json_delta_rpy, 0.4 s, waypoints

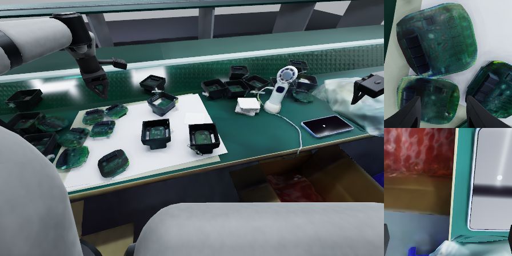R 398 -436 138, -1 0 -100, 96 26 -1, 89. L 544 387 103, -1 0 -100, -84 -55 1, 34. Base. Camera 63 62 418, 70 1 -72, 0 -100 -1

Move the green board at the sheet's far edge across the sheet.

{"right": {"position": {"x": -5.3, "y": -3.7, "z": 5.3}, "rotation": {"roll": -0.1, "pitch": -0.4, "yaw": -0.5}, "grip": 1.00}, "left": {"position": {"x": 13.4, "y": 5.4, "z": -3.1}, "rotation": {"roll": -0.2, "pitch": -0.6, "yaw": 14.8}, "grip": 0.38}, "base": {"forward": -0.2, "left": 0.2, "turn_left": 0.0}}
